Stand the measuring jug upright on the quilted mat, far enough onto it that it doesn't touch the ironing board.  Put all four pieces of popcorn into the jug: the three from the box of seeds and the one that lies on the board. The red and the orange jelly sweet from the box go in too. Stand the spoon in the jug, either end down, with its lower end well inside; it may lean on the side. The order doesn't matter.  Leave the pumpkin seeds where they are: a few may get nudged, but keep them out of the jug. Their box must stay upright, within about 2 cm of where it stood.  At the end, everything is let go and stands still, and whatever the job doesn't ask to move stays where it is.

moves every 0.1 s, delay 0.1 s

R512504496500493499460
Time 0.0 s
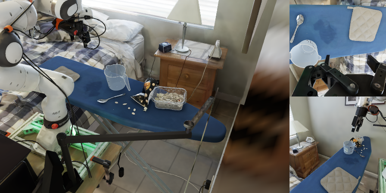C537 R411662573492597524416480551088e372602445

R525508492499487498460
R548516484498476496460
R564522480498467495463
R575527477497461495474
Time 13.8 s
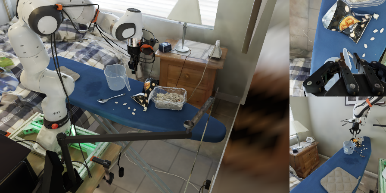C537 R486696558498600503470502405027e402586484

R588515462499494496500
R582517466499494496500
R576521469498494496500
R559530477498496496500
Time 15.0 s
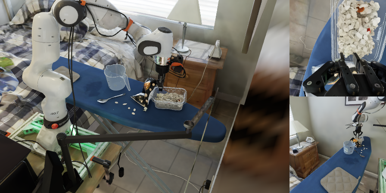C537 R524713541499600503481503402027e420594514

R505499495
R503499496
R500499497
R499499498
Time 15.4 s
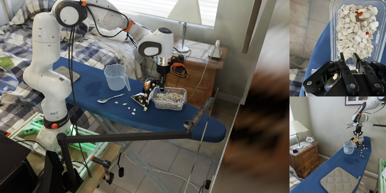C537 R526713540501600503481503402027e421594513

R497499499
R496499500
R496500500
R497500500
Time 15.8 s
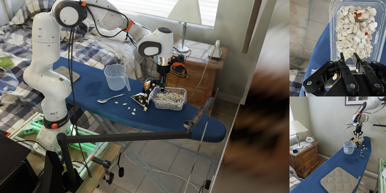C537 R526713540502600503480503402027e421594512

hold
hold
hold
hold
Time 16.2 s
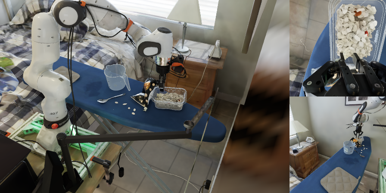C537 R525713540502600503480503402027e420594512

hold
R501508500
R501516500
R501521500
R502523501
R503523501e513507506
R505522501e514507504
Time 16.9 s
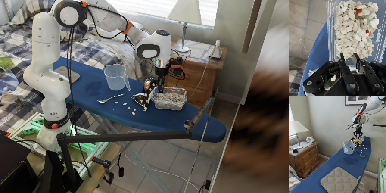C537 R524717539502600502480503402027e421594513

R505520500
R505519498
R505514499
R504511500
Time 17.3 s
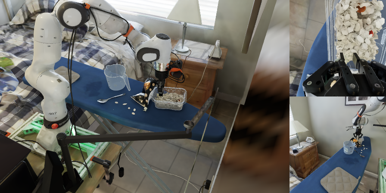C537 R524721539502600503480503402027e423595513

R504508501
R504507501
R504507500
R504507500
R504506500
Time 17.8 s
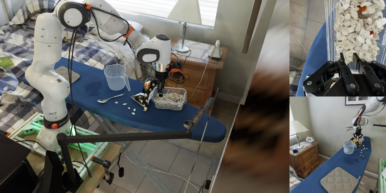C537 R524722539502600502480503402027e424596513

R504504501
R504502502
R504500502
R503499501
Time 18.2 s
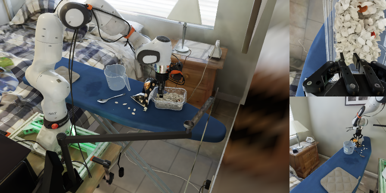C537 R525724539502600503480503402027e425597514

hold
hold
hold
R498499500
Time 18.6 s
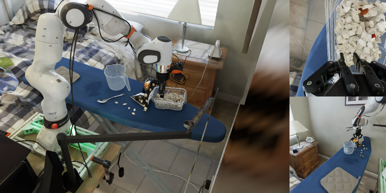C537 R526724539502600503480503402027e425597515

R498499500
R498499500
R498499500
R498499500
R498499500
R498499500
R498499500500500500473
R498499500500500500473
R498499500500500500476
R498499500500500500487
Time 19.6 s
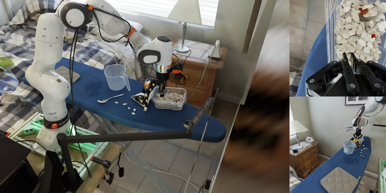C537 R526724539502600503480503402014e425597514

R498499500500500500487
R498499500500500500487
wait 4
R498492500
R498484500
R499466499
R500450498
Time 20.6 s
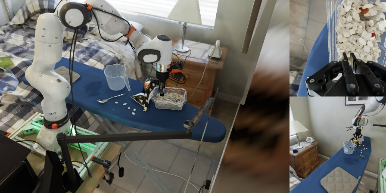C537 R525722540502600504481504402014e424596513

R491435503499502500490
R481426508499503500490
R458442520499506500490
R439461530498508500490
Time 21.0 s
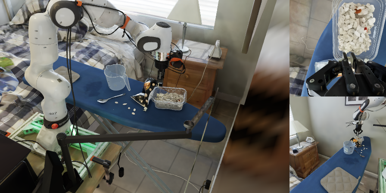C537 R522704542501600503480503402014e417591506

R425480536498509500490
R418492538498510500490
R416495538498510500490
R418495536498510500490
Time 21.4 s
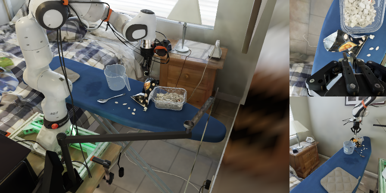C537 R501696554500600501472501404014e405587495

R419494535499509500490
R421495535499508499490
R424500534500505499490e474499482
R426505534500504498490e478499488
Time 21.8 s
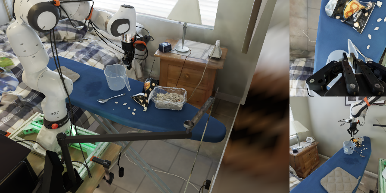C537 R475694567499600500465500406014e397586488

R443524526500503499490
R460541519501503499490
R481555512502503499490
R495562508502503500490
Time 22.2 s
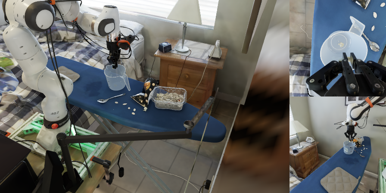C537 R457700574500600499465499406014e393585486

R502556507502503500490
R505549508
R507539508
R507532508
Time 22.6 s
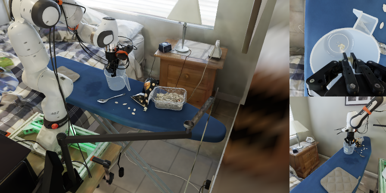C537 R454715574499600499464499407014e396585493

R507522508
R507514507
R507509507
R507506507
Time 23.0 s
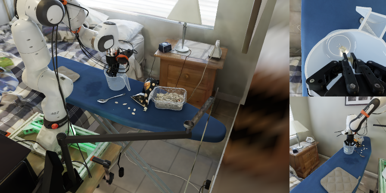C537 R454720574499600498464498407014e399586497

R506505507
R506505507
R505505505
R503505504
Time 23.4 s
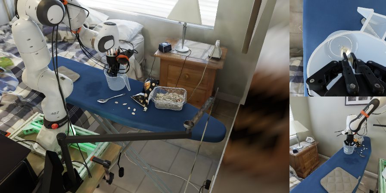C537 R455720575500600500462500407014e399586498

R502503503
R501501503
R501499502
R501498502
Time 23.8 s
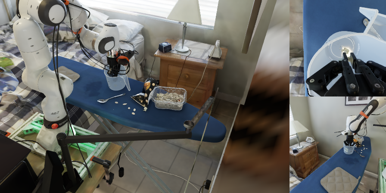C537 R456722576500600500462500408014e400586499

hold
hold
hold
hold
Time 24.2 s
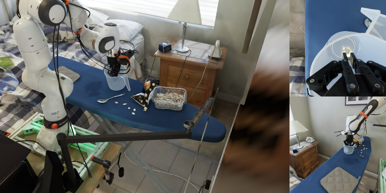C537 R456721576500600501462501407014e400586499

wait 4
R499500499499500500514
R499500499499500500510
R499500499499500500510
hold
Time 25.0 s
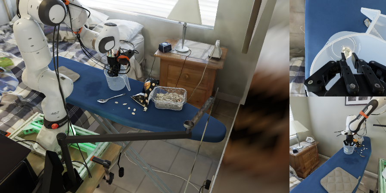C537 R456722576500600501462501407023e400586499

hold
hold
hold
hold
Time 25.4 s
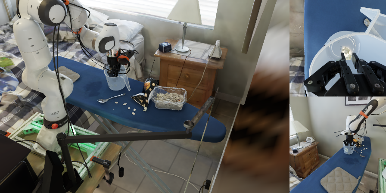C537 R456722576500600500462500407023e400586499

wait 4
R500486499
R500473499
R500447500
R499426499
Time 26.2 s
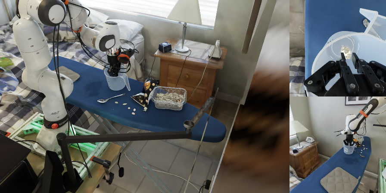C537 R456719576499600499463499407023e399586497

R514423489
R529428479503499499500
R550457465503498499500
R566483456502497500500
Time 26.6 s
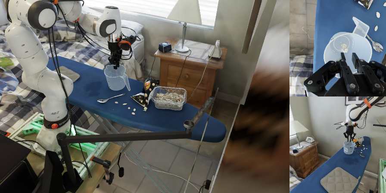C537 R461698575500600500463500407023e395585488

R575503452501497500500
R578512453500496500500
R580515457500496500500
R582515460501495499500
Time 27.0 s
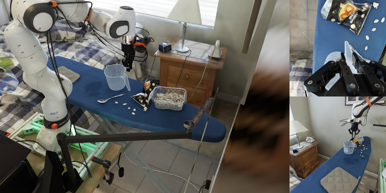C537 R482695560499600501464501407023e397586487

R583515463502496498500
R583515465503496499500
R576518470503496499500
R570522474503496499500
